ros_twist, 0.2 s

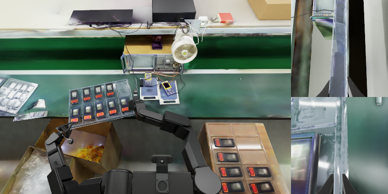R 556 184 784, 61 35 -71, 25 -94 -24, 10. L 393 586 775, 81 -59 2, 2 -1 -100, 15. Camera -123 48 1860, 56 3 -83, 2 -100 -3

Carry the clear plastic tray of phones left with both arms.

right_twist: {linear: {x: 0.003, y: -0.004, z: 0.000}, angular: {x: 0.00, y: 0.00, z: 0.00}}
right_gripper: {position: 0.000}
left_twist: {linear: {x: 0.000, y: 0.000, z: 0.000}, angular: {x: 0.00, y: -0.02, z: 0.00}}
left_gripper: {position: 0.000}
